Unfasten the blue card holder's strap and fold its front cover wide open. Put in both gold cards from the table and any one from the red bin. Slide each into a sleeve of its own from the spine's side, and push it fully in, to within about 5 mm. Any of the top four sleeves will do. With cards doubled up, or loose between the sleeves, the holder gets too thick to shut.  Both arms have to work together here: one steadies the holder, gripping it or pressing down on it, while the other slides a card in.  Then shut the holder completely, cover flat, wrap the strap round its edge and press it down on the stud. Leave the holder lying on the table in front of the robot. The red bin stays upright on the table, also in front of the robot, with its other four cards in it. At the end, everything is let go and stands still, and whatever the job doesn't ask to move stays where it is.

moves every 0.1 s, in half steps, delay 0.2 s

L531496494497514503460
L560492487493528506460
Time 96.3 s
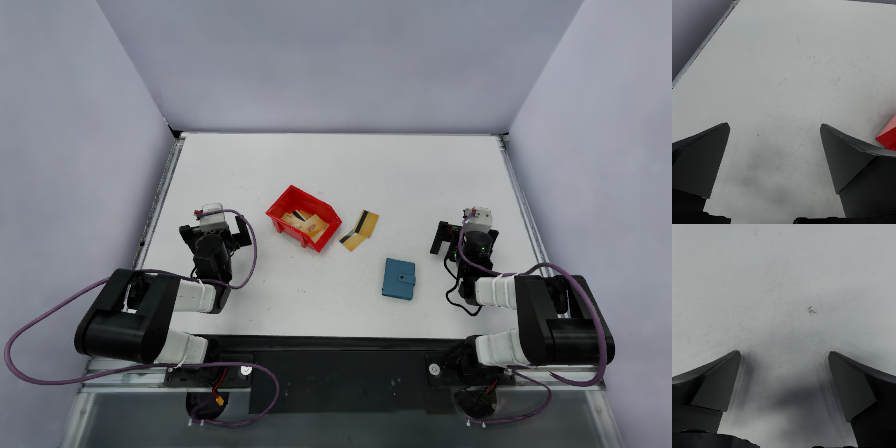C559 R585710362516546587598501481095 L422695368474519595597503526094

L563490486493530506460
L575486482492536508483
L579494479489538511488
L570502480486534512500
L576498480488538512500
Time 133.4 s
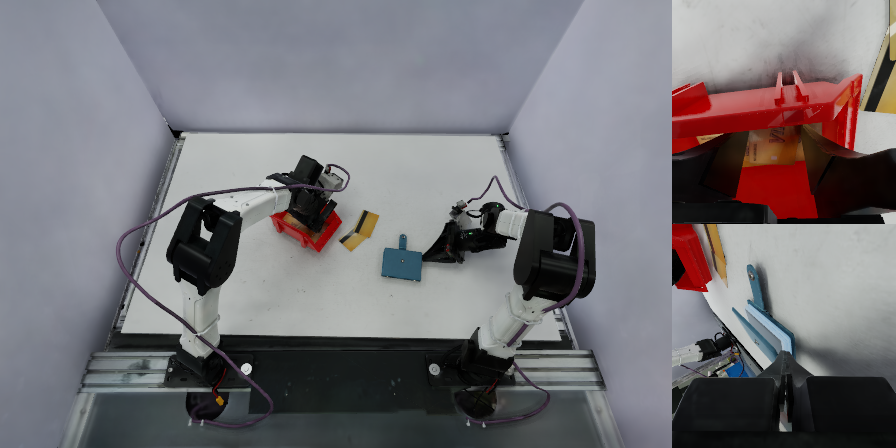C559 R560710348424561521559579483000 L485712377528590534578500437054

R501486509 L500504496
R502486510 L500504496
R502486510 L500504496
R501488507 L500506496
R500492504 L500506496
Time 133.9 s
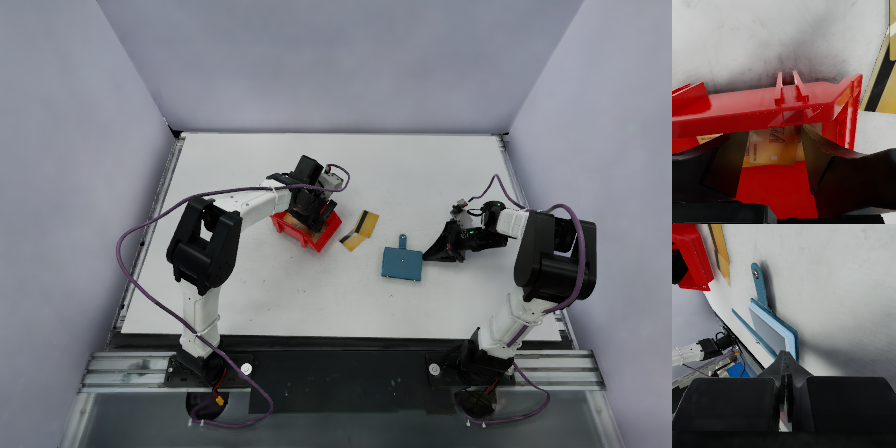C559 R560709349424561521559579483000 L485712377528590534578500437054

R500496500 L500504496
L500504496
L500504496
L500504496
R493490491 L500498496
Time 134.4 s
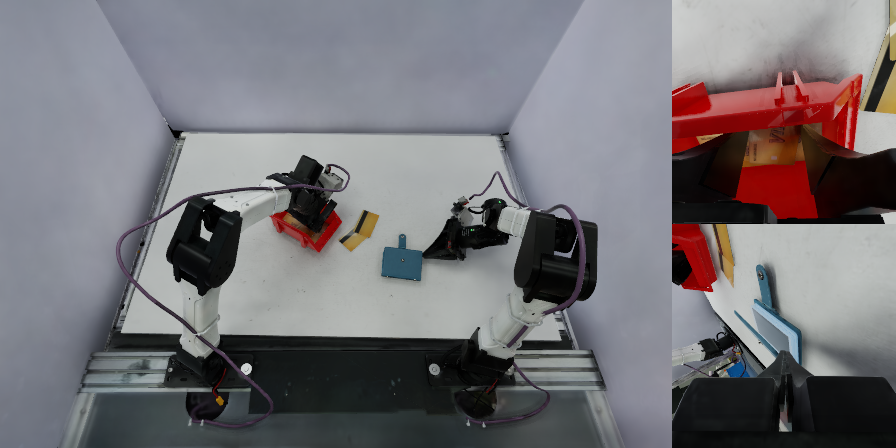C559 R560708349424561521559579483000 L485712377528590534578500437054

R487482479 L500492496
R482474466 L500486496
R477474451 L500480496
R476484435493500501500 L500474496
R476492429490500502500 L500468496
R477498423490500502500 L501468498
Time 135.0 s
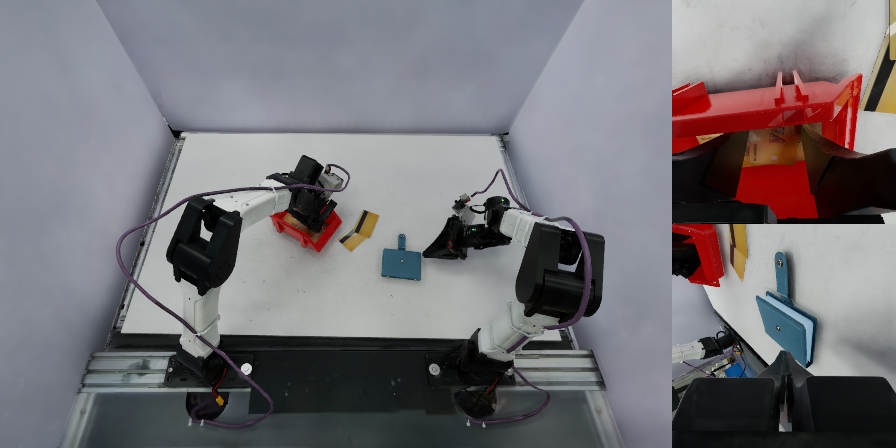C559 R558701346424561524560579487000 L484712376527590533577500437054

R478502423490500502500 L501470503
R480508426490500502500 L504470506
R483514434490500502500 L503468508
R486518442490500502500 L505468509
R490520457490500502500 L505468509
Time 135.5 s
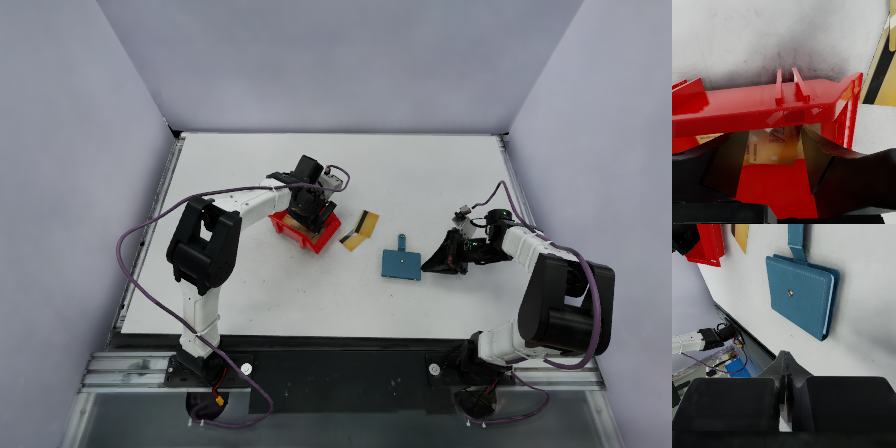C559 R555699334424561524560579486000 L484712375527591531577499437054

R492520464493500501500 L504470511505500498490
R493518466493500501500 L507472514508500497490
R491520466493500501500 L507476514508500497490
R493518466495500502500 L506480511508500497490
R492520468493500501500 L504482511508500497490
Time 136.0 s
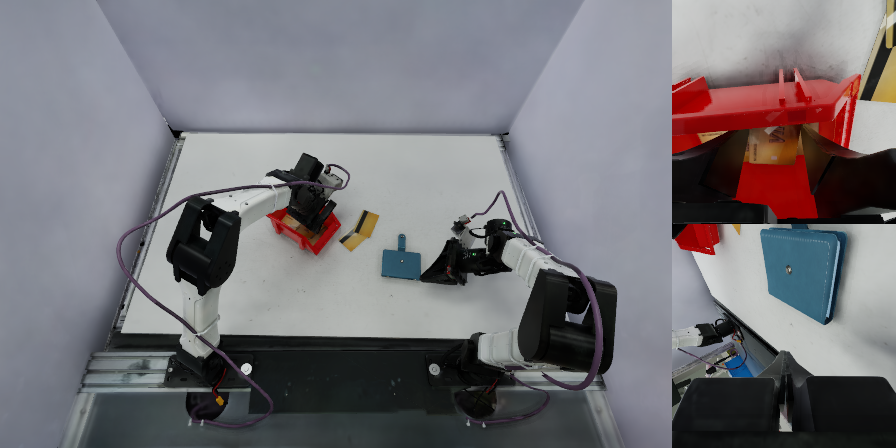C559 R554699328424561523559579485000 L484710375526592529577498437054

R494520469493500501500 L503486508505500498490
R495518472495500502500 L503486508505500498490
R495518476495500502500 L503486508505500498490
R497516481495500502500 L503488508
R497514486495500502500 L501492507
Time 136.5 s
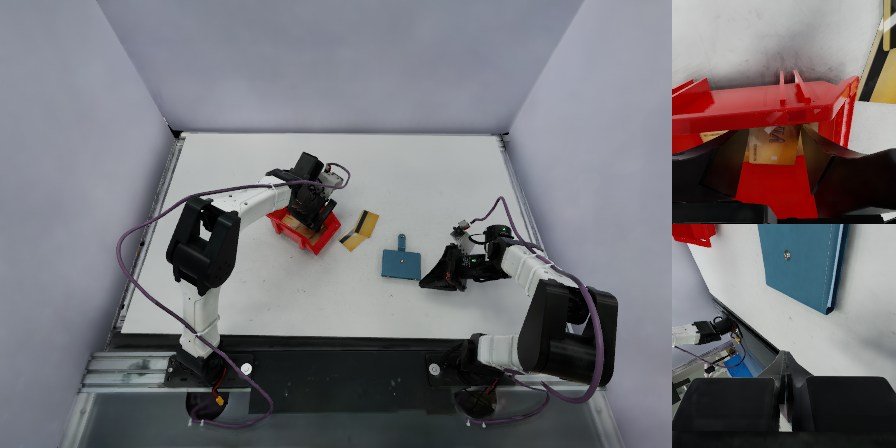C559 R553700325424561523559579485000 L484709375527592530577498437043

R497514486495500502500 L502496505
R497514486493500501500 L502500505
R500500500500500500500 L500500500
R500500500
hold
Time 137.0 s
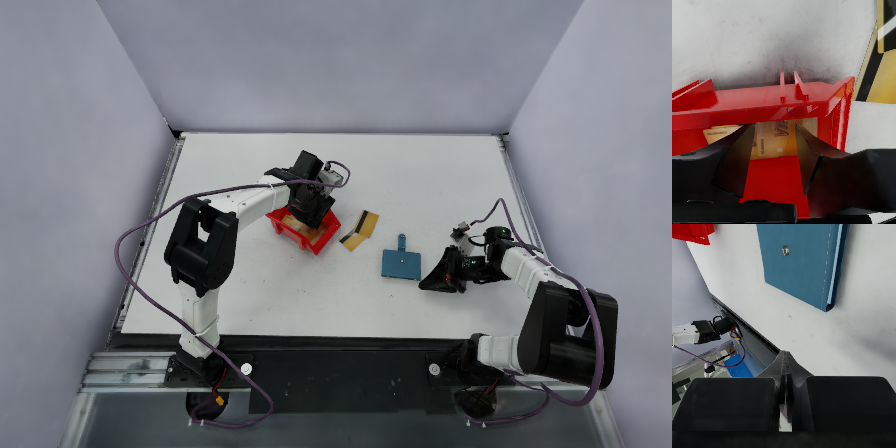C559 R553700324424561522559579485000 L484708375527591532577499437042

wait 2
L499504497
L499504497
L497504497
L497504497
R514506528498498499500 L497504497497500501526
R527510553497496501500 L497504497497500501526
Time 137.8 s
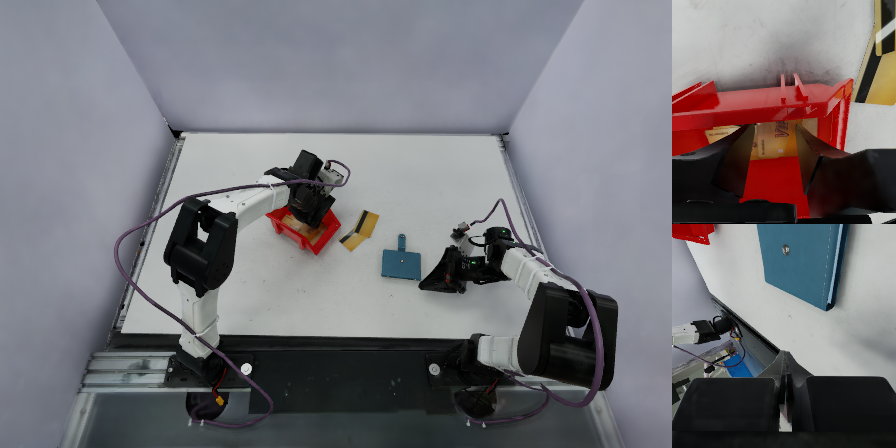C559 R553700324424561523559579485000 L485708376528590532577499437042

R535512570497494501500 L497504497497500501519
R541512576500492500500 L497504497
R542510575503490499500 L499504497
R538510569503490499500 L497504497
R533522560500492500500 L496506489
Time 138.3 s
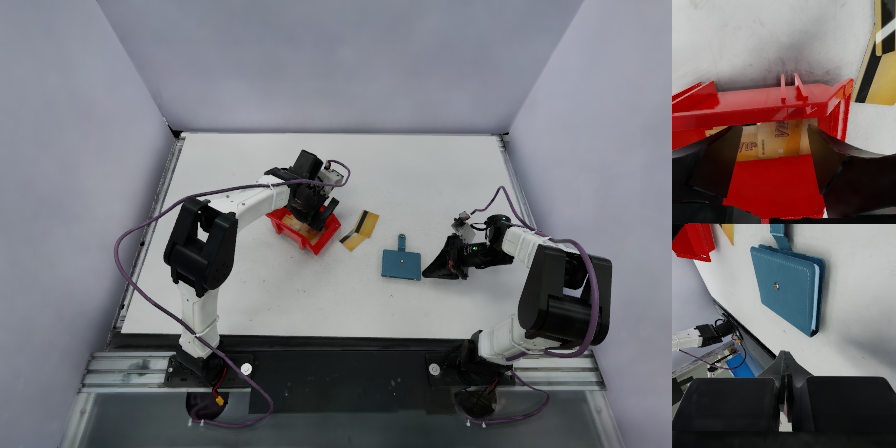C559 R558702337423561519559579485000 L485708376528590532577499437068

R525532548500492500500 L494506484497504501500
R518526529 L494506484
R511530524 L496508485
R509530524 L497508488
R509530525 L498510488
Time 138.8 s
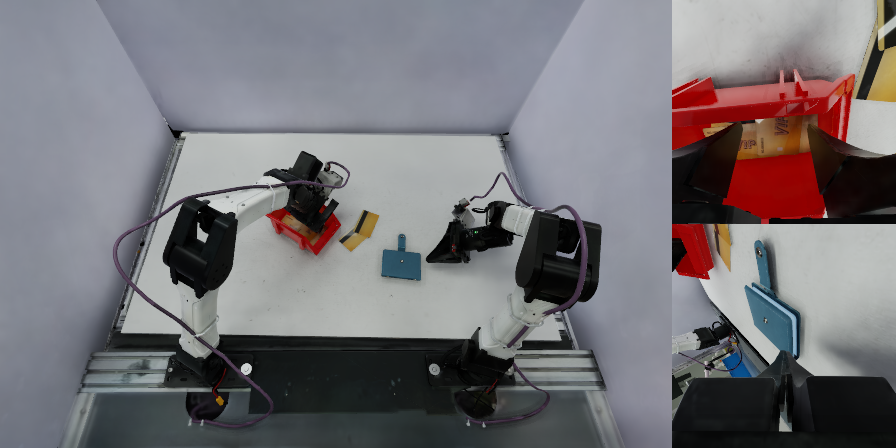C559 R562707346422561516559579487000 L484708375527591532577499436068

R506532522 L499512491
R504530517 L503512497
R503522514 L504510500
R497520512 L504512500
R490518509 L504516500
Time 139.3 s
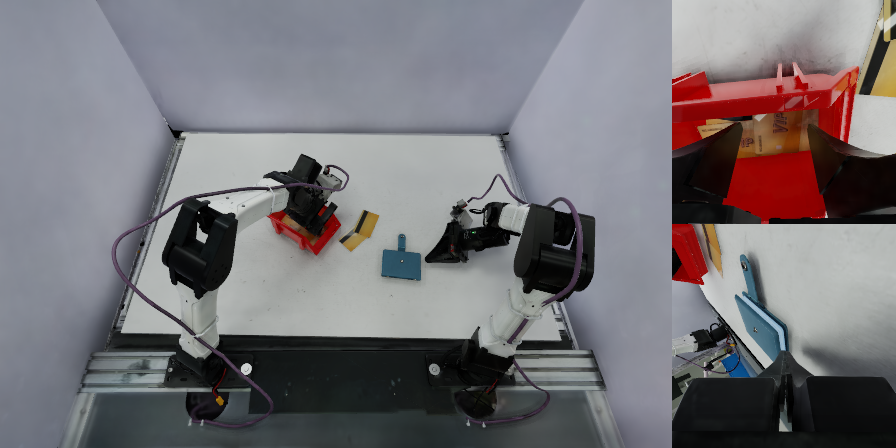C559 R562711348422561516559579487000 L483710373527591531577499436068

R489516506 L503518497
R482516501 L503518499
R479514498493500501500 L503520499
R480514496493502501500 L503520497
R483512495493502501500 L502520496
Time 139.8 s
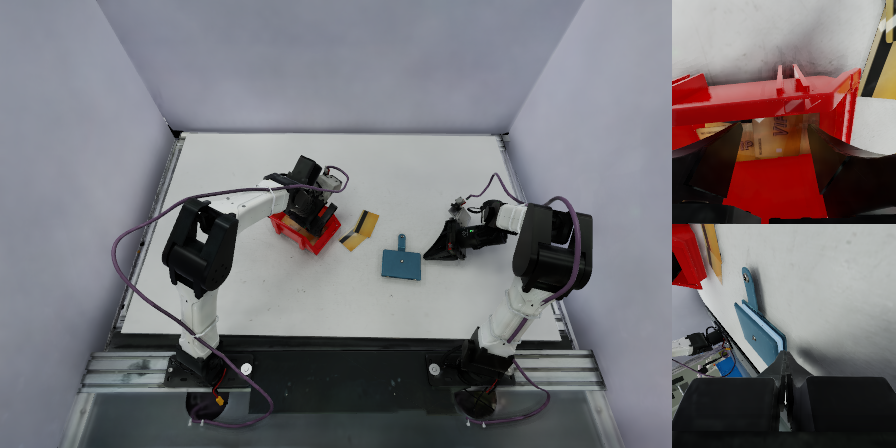C559 R561712350423561518560579490000 L483711374527591532577499436068

R490512493493502501500 L502518496
R493510495 L503516497
R495510496 L503516497
R495510496 L502516496
R496510494 L502516496
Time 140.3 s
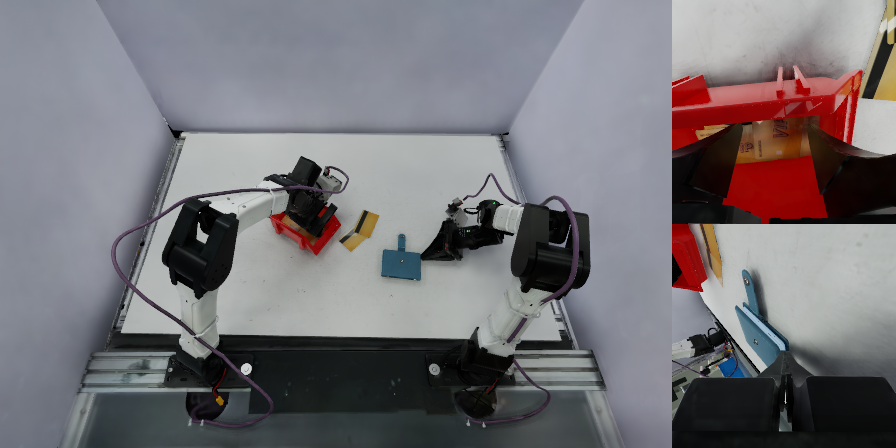C559 R560712350423561517560579488000 L483711374528591532577499436068

R496508494 L502514496
R498506495 L502510496
L502510496
L502510494
L500510496
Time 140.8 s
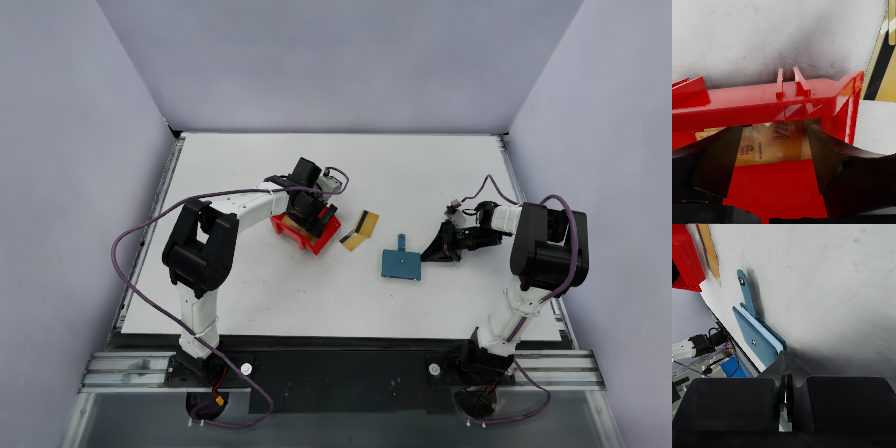C559 R559713350422561516559579486000 L484712374528590532576500436068

L500510496
L500508496
L500508496
L500508496
L500508496
L500508496
L500508496
R500490500 L499508497497500501475
R499480502 L500510496497500501475
R495470502 L498510495497500501482
R492460503 L497510492497500503491
R487452501 L495510491495498502491
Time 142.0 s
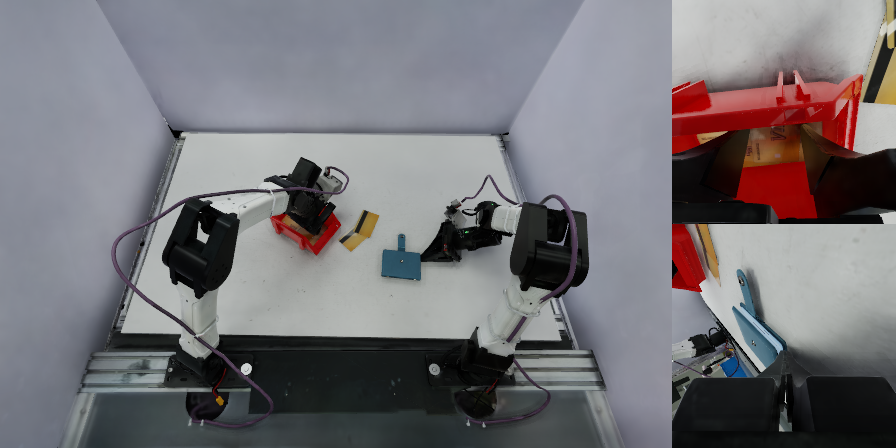C559 R559713349422561516559579486000 L484712375529590533576500435053

R482444501507500499500 L495510491495498502491
R482442490507500499500 L494510493
R483444478 L495510491
R485450459 L495510491
R485454448 L497510492
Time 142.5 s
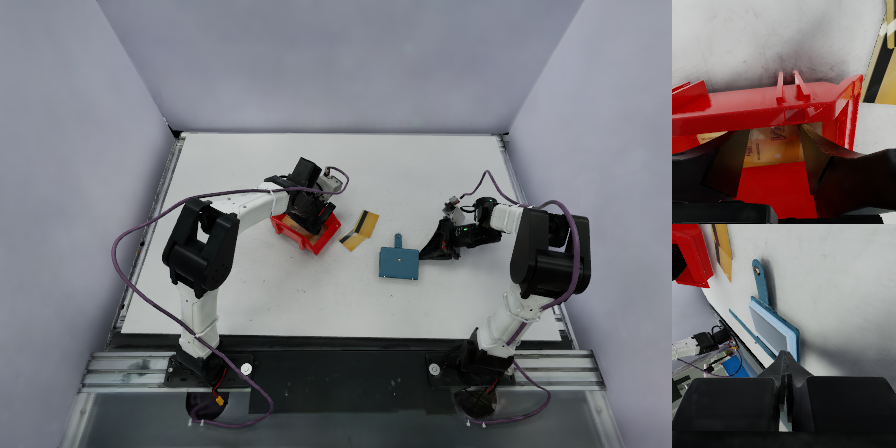C559 R556707348423561516560579488000 L484712375529590533576500435053

R486460437 L495510491
R486464431 L495510491
R489474450 L495510491
R491482455 L495510491
R493488460 L497510492
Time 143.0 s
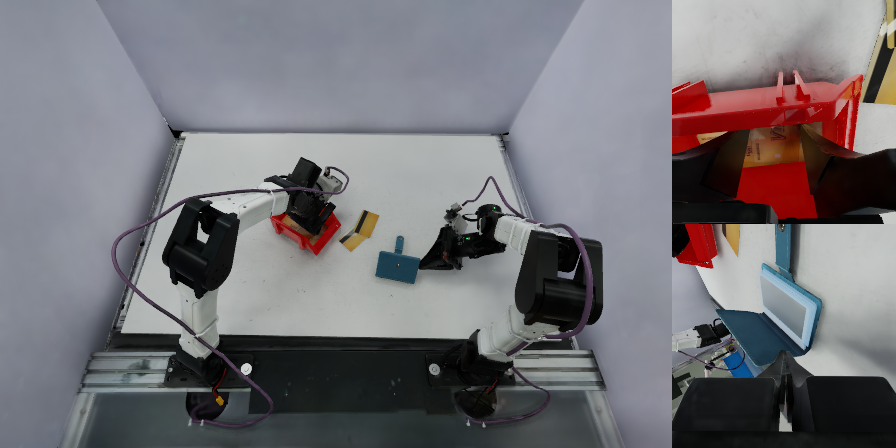C559 R554702337423561516560579487000 L484712375529590533576500435053

R493492456 L495510491
R496490470 L495510491
R498490480 L495510491
R499492482 L495510491
R498494480 L495510491
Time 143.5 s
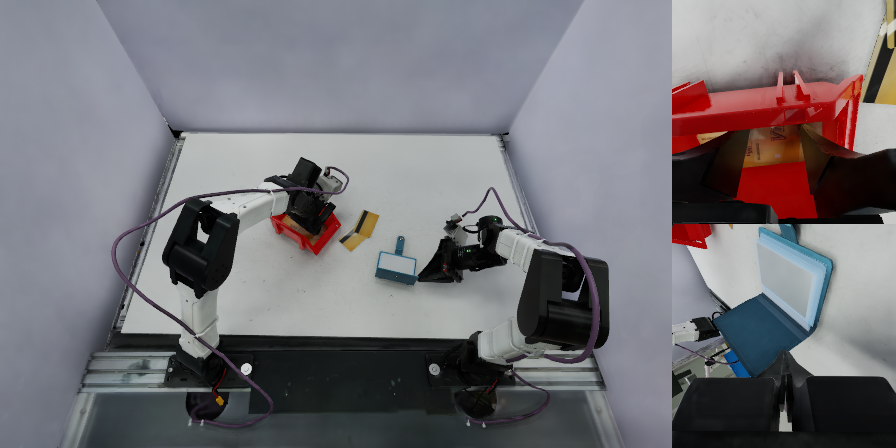C559 R552702330422561515560579486000 L484712375529590533576500435053

R500494480 L495510491
R501492483507500499500 L497510492
R500494485507500499500 L497510492
R502494486507500499500 L497510492
R502494490506500501500 L495510491
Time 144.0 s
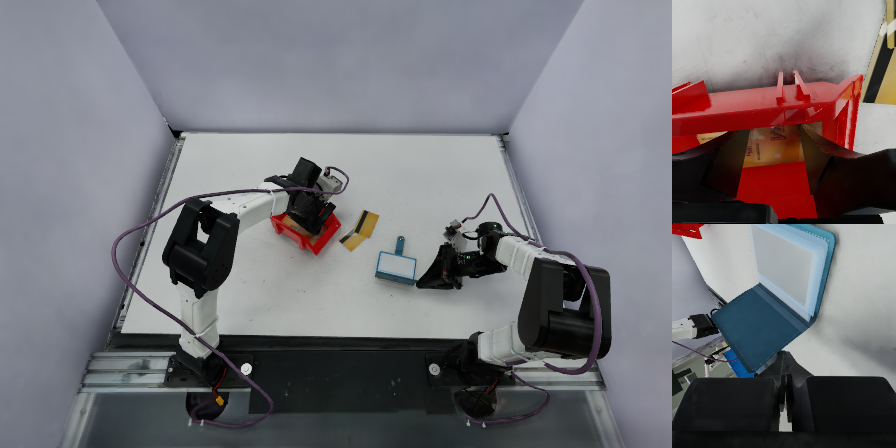C559 R552703325422561515560579485000 L484712375529590533576500435053

R504492495 L495510491
R503492499 L495510491
R502492501507500499500 L495510491
R504492502507500499500 L495510491
R504492502507500499500 L495510491
R504492502 L495510491
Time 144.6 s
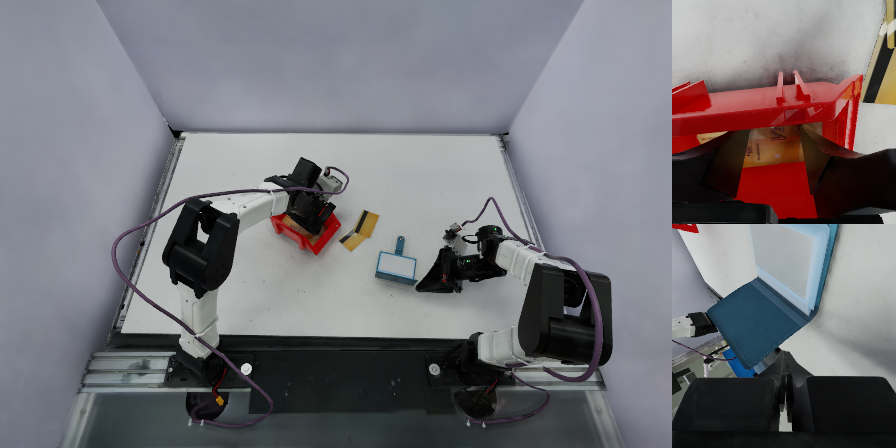C559 R551703324422561515560579485000 L484712375529590533576500435053

R504496502 L495510491
L495510491
L495510491
L495510491
L495510491
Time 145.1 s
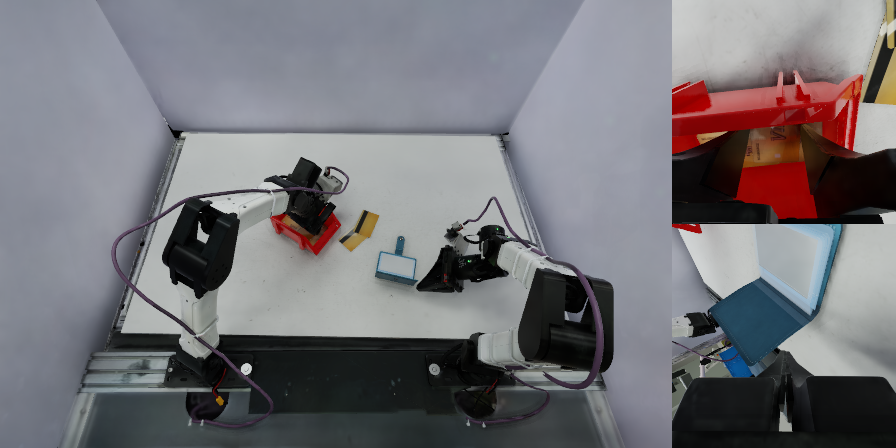C559 R552702324423561517560579488000 L484712375529590533576500435053

L495510491
R513490521499514502500 L497508492
R528482540499526502500 L498504495
R518474555499526502500 L498502495
R498468566500518500500 L497498497
R466470559504508500500 L497494497
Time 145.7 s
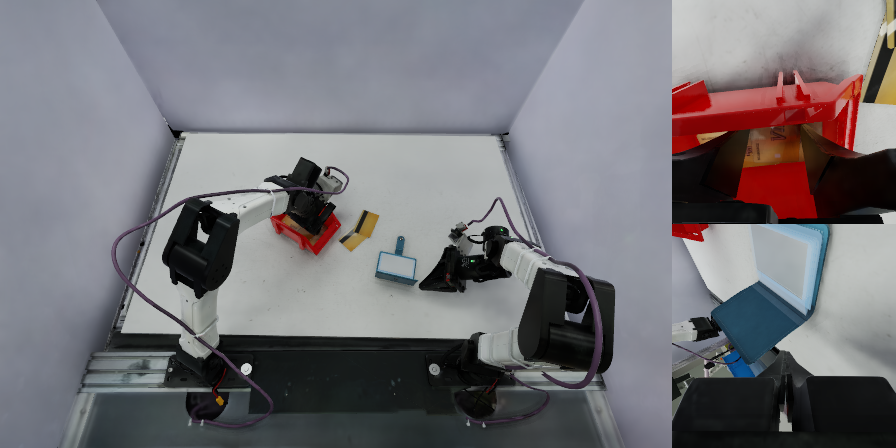C559 R555702326424561522558579481000 L484712375529590533576500435053

R443478547 L499490497
R443490506 L499484497
R456496477503508499500 L499480497
R477502473501510498500 L497480497
R483508473499508497500 L499478497
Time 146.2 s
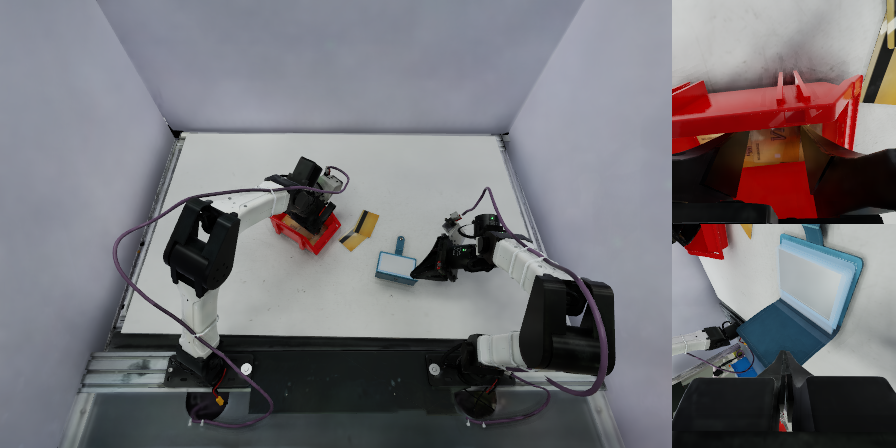C559 R546698329424560523558580482000 L484712375528590532576499435053

R485514478 L498474499
R484522471 L498472499
R489514480 L499472502
R491512490 L500472504
R493514495 L499472506
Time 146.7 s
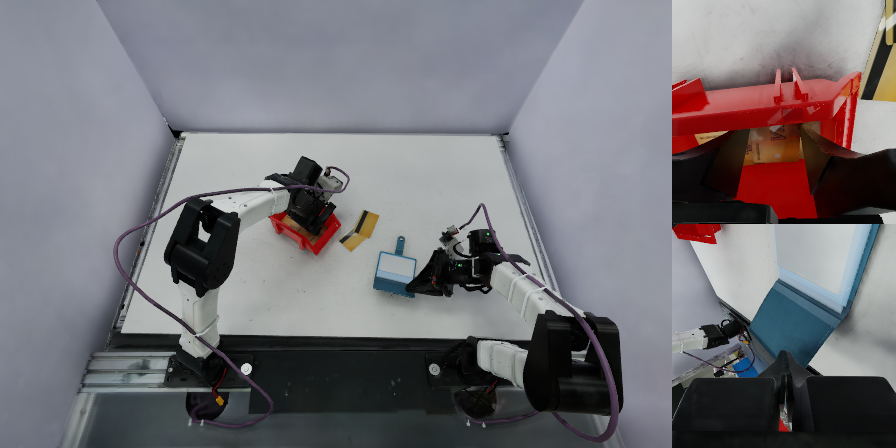C559 R544700321424561524557579480000 L484712374528591530576498435053

R493518491 L501472507
R492516492 L501472507
R493514495 L503474508
R493514495 L501478509
R493516495 L499484506
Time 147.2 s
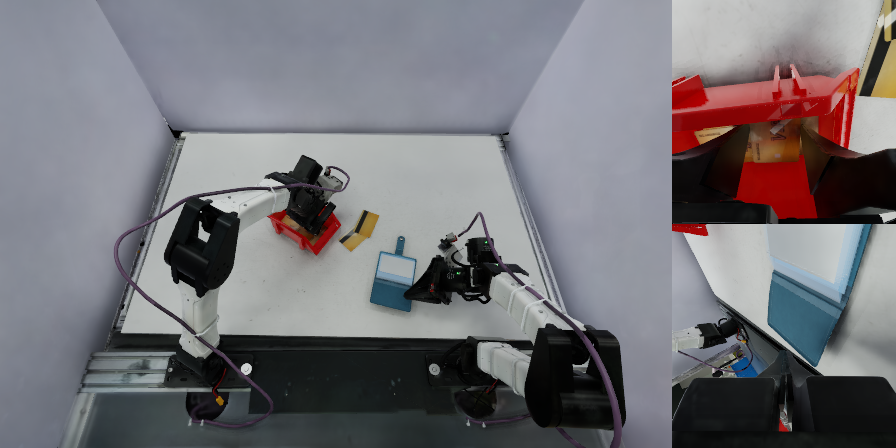C559 R543701318424561524557579480000 L484710374527592529576498435053

R496512498 L498488504
R496508505 L500488504
R499504508 L500488504
R499504508 L500488504
R499504508 L500488504
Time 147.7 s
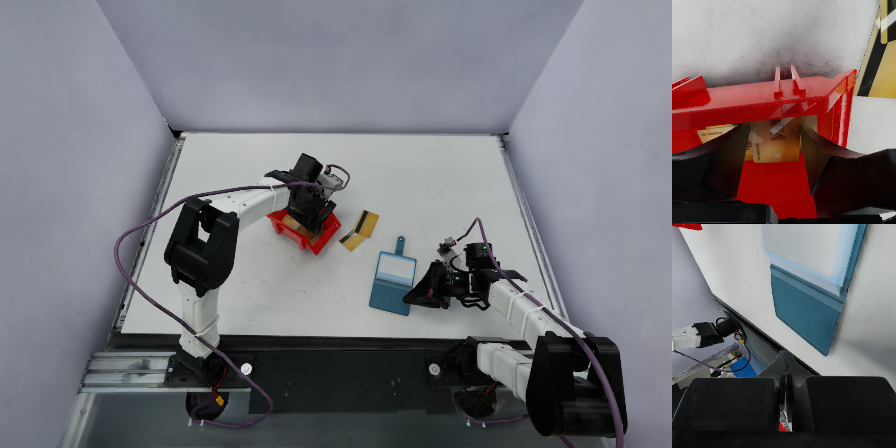C559 R542703317424561524557579480000 L484710374527592529576498435053

R499504508 L500490504
R498504506 L500490504
R498504504 L501492503
L501496503
hold
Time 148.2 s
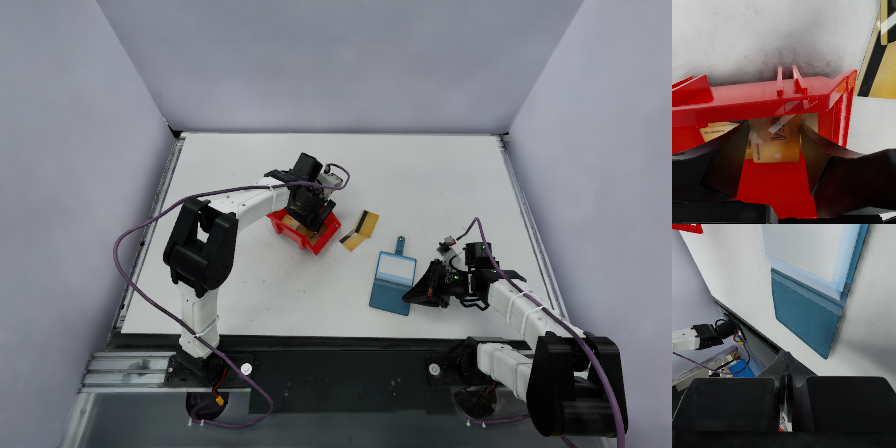C559 R542703317425561525558579480000 L484709374527591531577499436053

hold
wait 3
L499496502500494500490
L499490502500488500490
L499484502500484500490
L499480502502480501490
